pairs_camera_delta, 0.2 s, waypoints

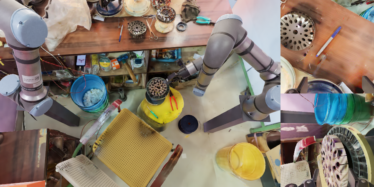R 175 -74 1252, -83 47 30, 41 13 90, 51. L -162 -517 1099, -2 34 94, -84 50 -20, 88. Camera 1063, 1 -33 -94

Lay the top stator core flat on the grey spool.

R: position x=+20 y=-9 z=-2 rotation rx=-0.4 ry=+0.2 rz=+0.0 grip=+5 | L: position x=+0 y=+0 z=+0 rotation rx=+0.1 ry=+0.0 rz=+0.0 grip=-1
